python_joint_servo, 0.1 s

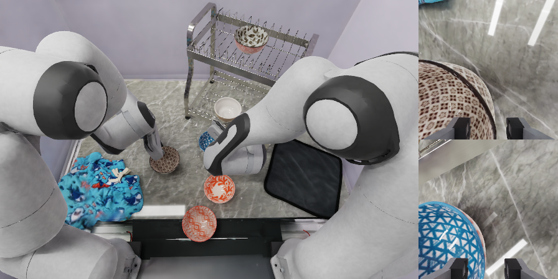R joints 13 22 21 -151 26 188 95, 390 -68 65, 19 20 -96, -67 -69 -27, 32. L joints -18 20 5 -143 -49 145 -33, 399 185 58, -20 -37 -91, 91 28 -32, 32. Camera -36 6 856, 51 -2 -86, 0 -100 2
right.servo_j([0.233, 0.389, 0.368, -2.637, 0.450, 3.287, 1.662])
right.gripper.move(0.032)
left.servo_j([-0.310, 0.344, 0.085, -2.490, -0.861, 2.532, -0.573])
left.gripper.move(0.032)

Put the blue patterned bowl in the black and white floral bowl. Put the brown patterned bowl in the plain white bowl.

right.servo_j([0.248, 0.419, 0.355, -2.624, 0.448, 3.311, 1.657])
left.servo_j([-0.308, 0.350, 0.083, -2.480, -0.860, 2.532, -0.557])
left.gripper.move(0.033)
